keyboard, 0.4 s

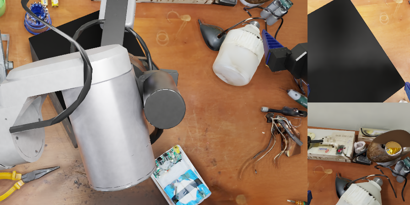R 397 612 290, -16 57 81, 98 -1 20, 103. L 86 608 198, 17 86 49, 99 -15 -7, 103. Camera 850, 22 95 22, 97 -23 0

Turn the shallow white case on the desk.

L> d36 f11 s24 k6 q5 j1
